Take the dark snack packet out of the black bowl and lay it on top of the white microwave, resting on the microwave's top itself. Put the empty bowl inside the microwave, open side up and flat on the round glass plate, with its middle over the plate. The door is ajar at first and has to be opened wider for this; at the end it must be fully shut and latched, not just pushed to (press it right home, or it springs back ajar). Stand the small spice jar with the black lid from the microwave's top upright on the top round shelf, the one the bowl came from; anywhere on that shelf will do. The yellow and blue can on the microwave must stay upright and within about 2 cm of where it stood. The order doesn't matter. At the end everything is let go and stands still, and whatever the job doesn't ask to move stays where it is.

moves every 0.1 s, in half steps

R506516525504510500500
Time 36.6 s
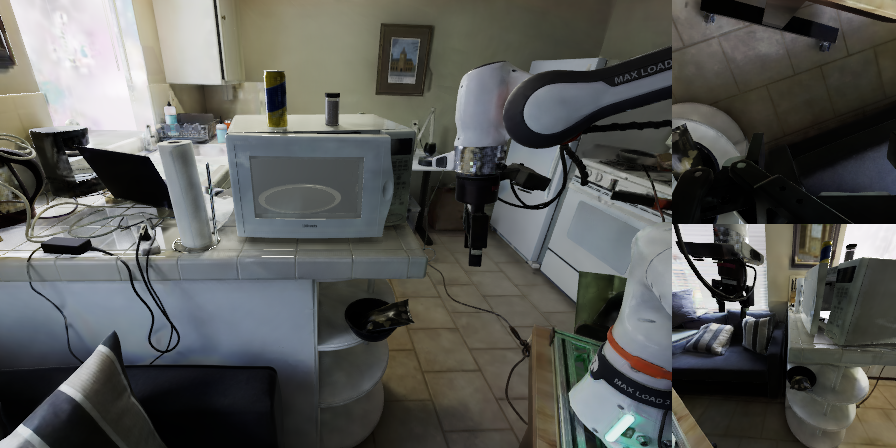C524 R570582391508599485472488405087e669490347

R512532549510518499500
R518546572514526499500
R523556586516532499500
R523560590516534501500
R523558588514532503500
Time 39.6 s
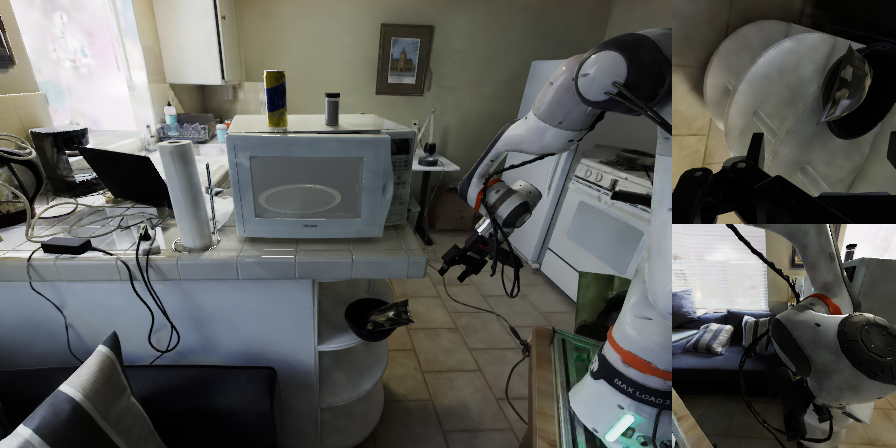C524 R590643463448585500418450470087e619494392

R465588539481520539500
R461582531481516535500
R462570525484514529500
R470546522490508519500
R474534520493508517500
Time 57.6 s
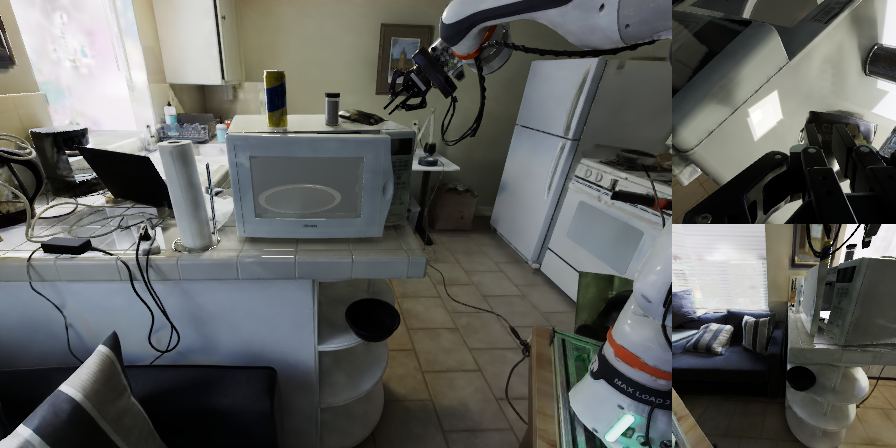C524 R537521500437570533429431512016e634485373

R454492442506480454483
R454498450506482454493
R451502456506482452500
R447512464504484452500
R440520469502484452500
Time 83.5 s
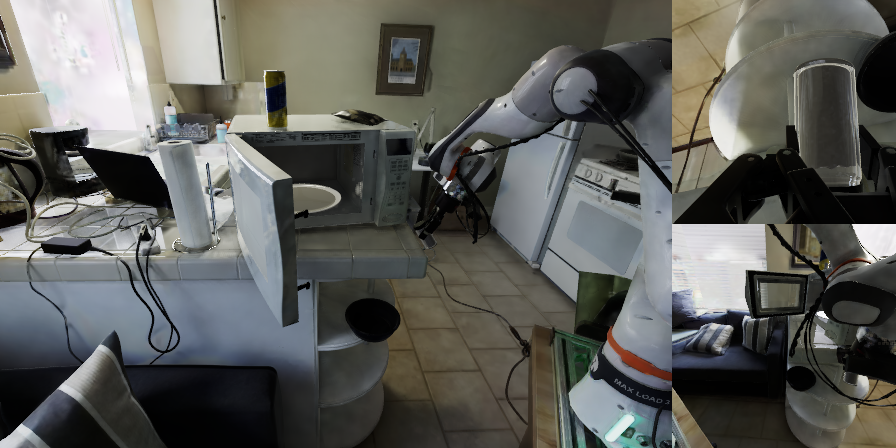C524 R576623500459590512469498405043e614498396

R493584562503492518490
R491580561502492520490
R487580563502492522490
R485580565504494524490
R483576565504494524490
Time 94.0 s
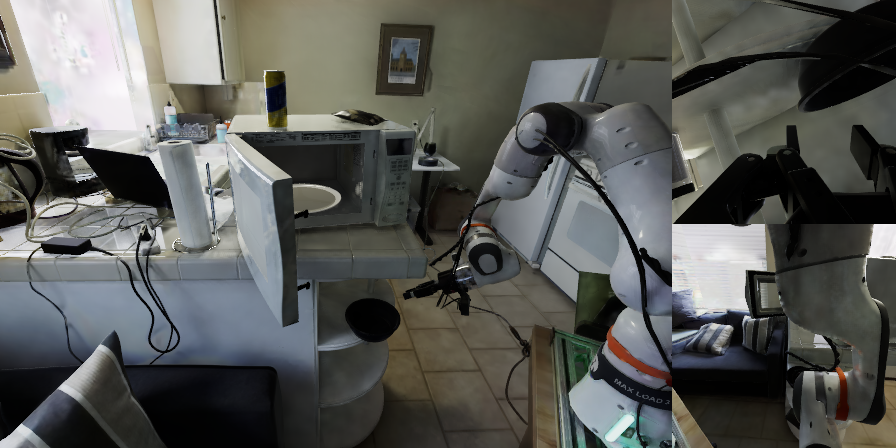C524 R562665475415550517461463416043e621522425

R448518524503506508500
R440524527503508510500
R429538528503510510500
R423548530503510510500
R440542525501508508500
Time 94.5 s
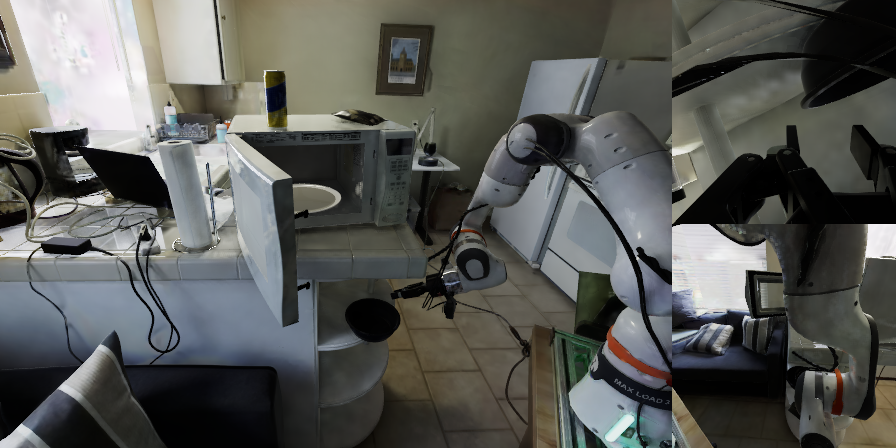C524 R553668478413545520461461416043e619527428

R446546522502508506500
R452546518502508504500
R461546515502508502500
R465544509502506502500e461546505
R471540506e462540501
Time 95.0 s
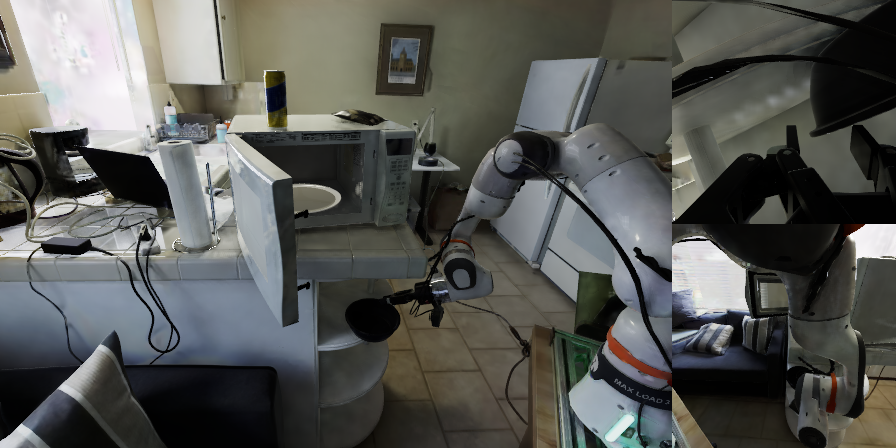C524 R544676480412541522461460417043e615537431

R478538502
R488528505
R493518507
R499508510502504498460
R501504510504504498460
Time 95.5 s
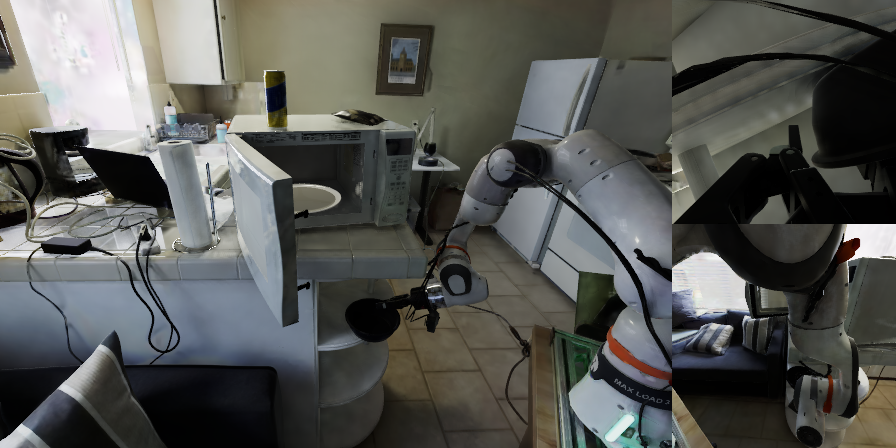C524 R541680479411541522461460417034e612541431

R501502508502504498460
R502502506502504498470
R502504504502504498480
R502504500500502498488
R502504498500500498488
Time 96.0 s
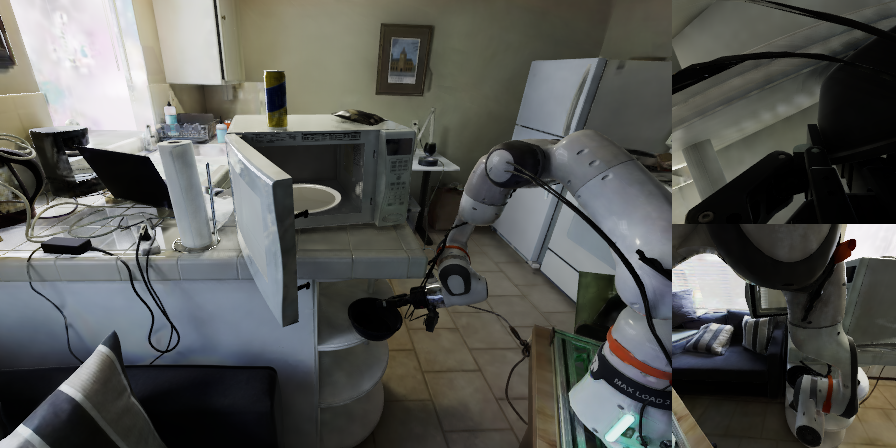C524 R541680481412540524460460418012e611541431

R504504498500500498488
R504504498
R504504498
R504504498
R504504498
R518486497498500494490
R532468497499498492490
R560446505497496484490
R584424509494492477490
R601406518490488469490
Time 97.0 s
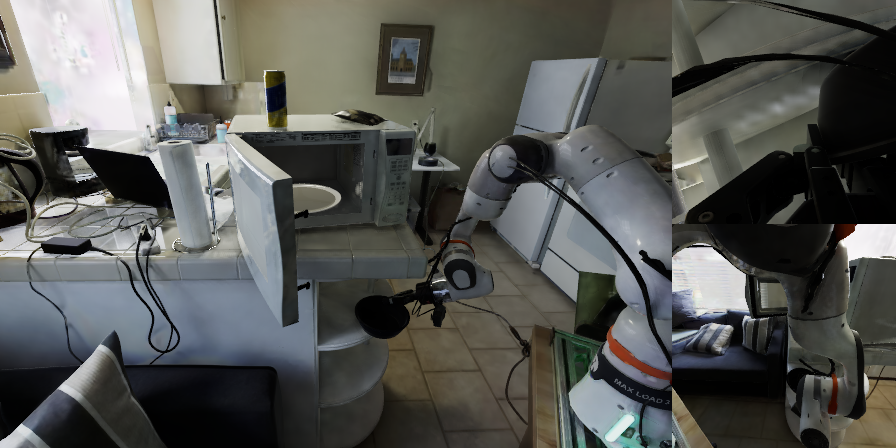C524 R549677483414546523459464416012e612535429

R612394527487486463490e521376441
R616388525487488457490e518374431
R617388517486490455490
R612384499486496453490
R612380483486500451490
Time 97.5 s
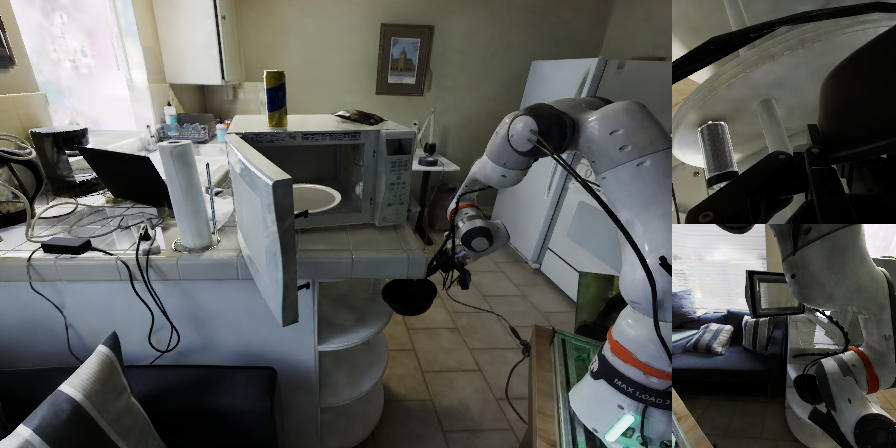C524 R570661491428568514456471415012e615517419

R609372467486506451490
R608364454486510451490
R605356444486514451490
R574390448491512467490
R573388444493514467490
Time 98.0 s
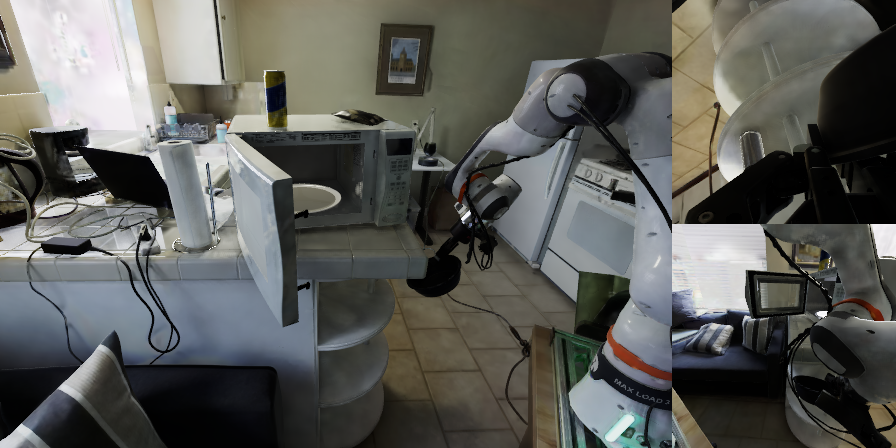C524 R587640488451587510446479419012e620500402

R577388436491516465490
R586378435489518461490
R559396445492516473490
R547386442496518478490
R532416450497516486490
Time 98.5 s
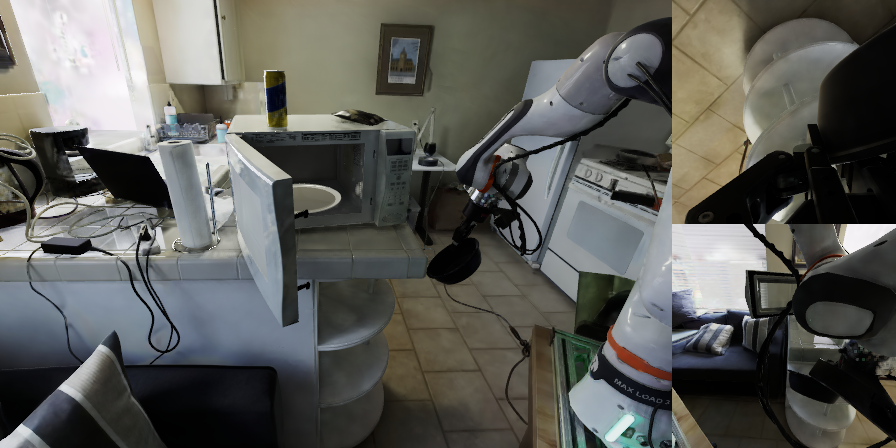C524 R598625482470595507437486424012e629490387

R539402445495518482490
R531380434493522481490
R528356426492528479490
R506340420495532486490
R492334419499536490490
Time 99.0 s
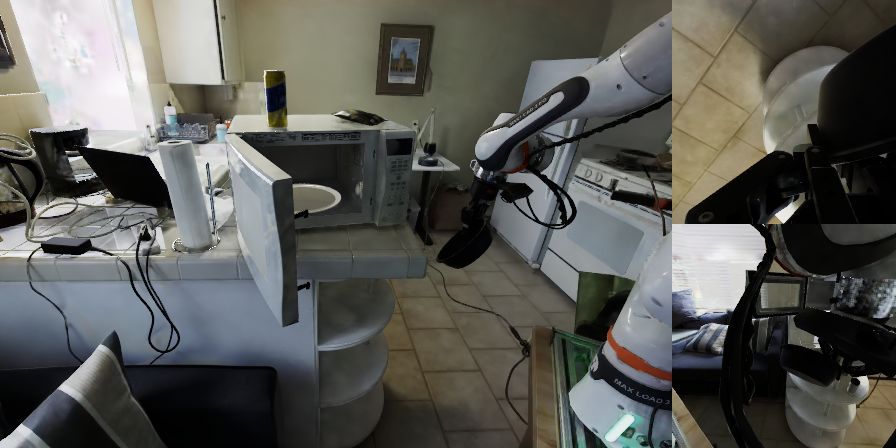C524 R601603472485599505425491435012e644485369

R468344421502538496490
R454358424504538498490
R470404445504528496490
R495446467504518494490
R515478487504512494490e516504473
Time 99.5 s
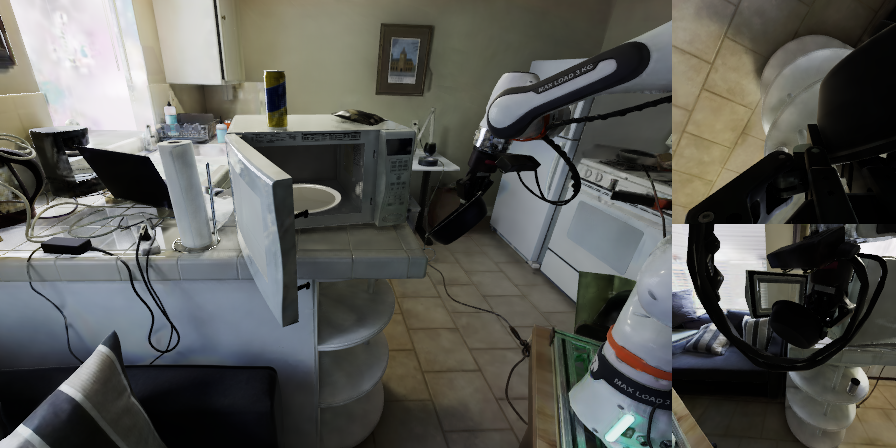C524 R591582462484598507416490447012e653485354

R526496498503508492490
R524500498503506492490
R520498498502504494490
R516494497
R512494497
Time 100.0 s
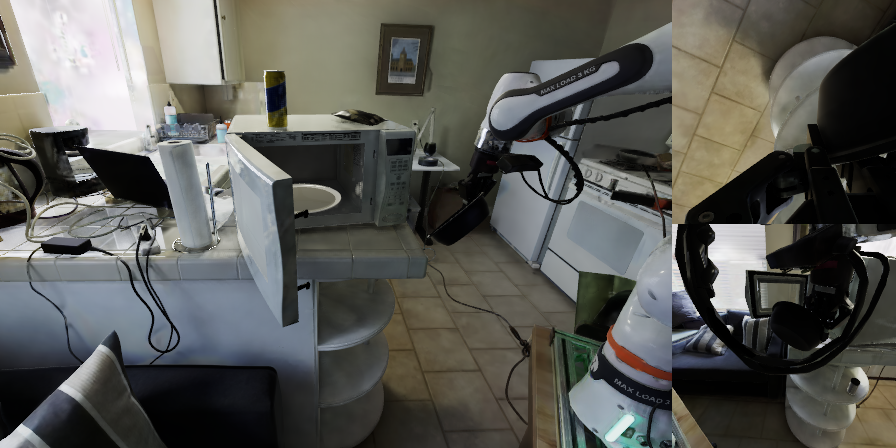C524 R594583462487599508414493449012e654485353

R508494497
R502496496
hold
hold
hold
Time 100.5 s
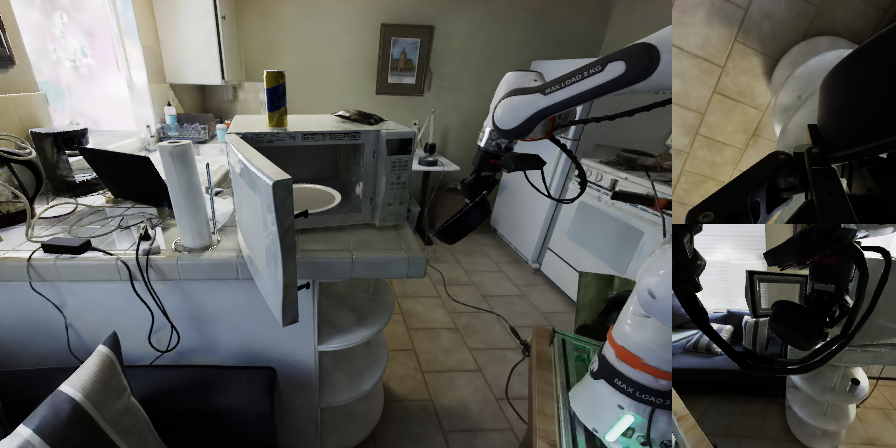C524 R594582461487599509414493449012e655485352

hold
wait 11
R465478489502512502490
R430456474504524504490
R406448468507528507490
R398446466507528509490
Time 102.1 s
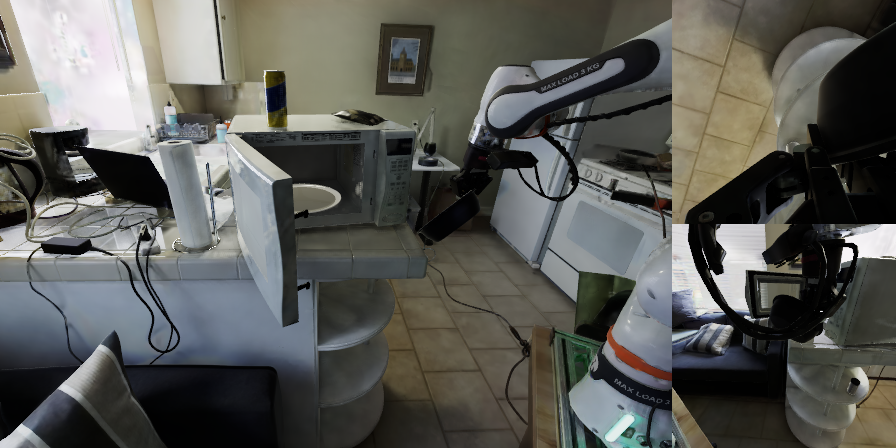C524 R585578458488599512409494458012e653485350

R406454468507528511490
R408464475507528513490
R403472478509528513490
R401476480509526513490
R397484484509524513490
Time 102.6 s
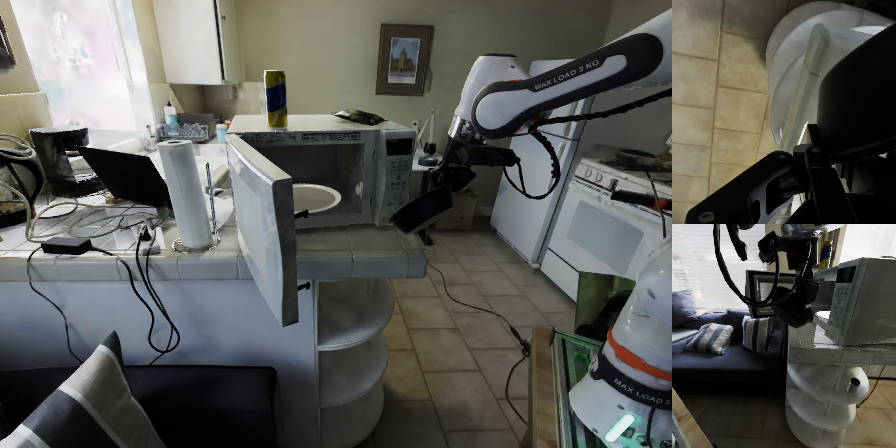C524 R571574453487597519404493473012e651485348

R395490488509524513490
R394494494509524511490
R394498498511524511490
R392500501511524509490
R395500504513524509490
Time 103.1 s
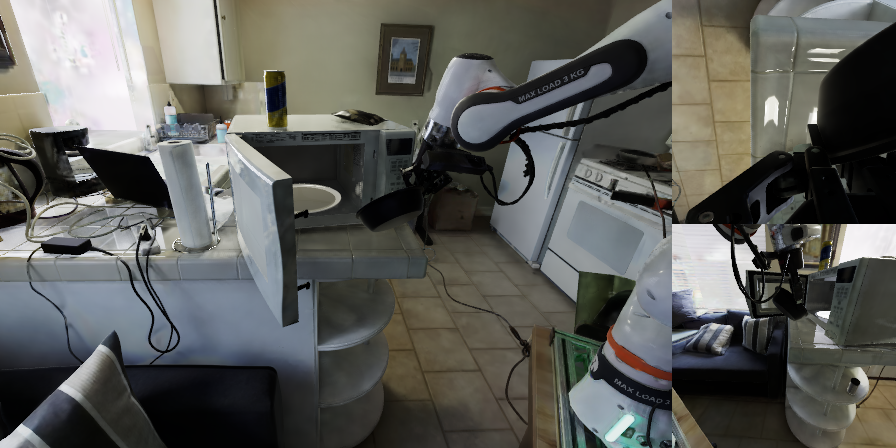C524 R551573449485595528401488488012e645484351

R395500506515524509490
R395500510517524509490
R395500510517522509490
R393500513519522512490
R390500515521522512490
